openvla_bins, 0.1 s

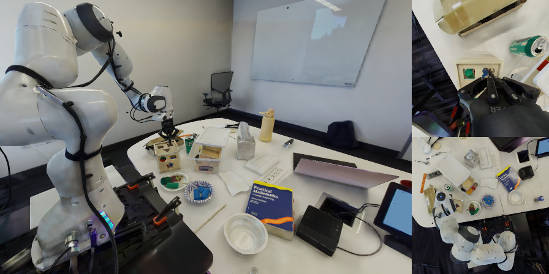R -226 34 1042, 3 90 44, 93 -18 31, 0. Camera 631, -2 -90 -44

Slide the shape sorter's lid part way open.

128 128 128 128 128 128 0
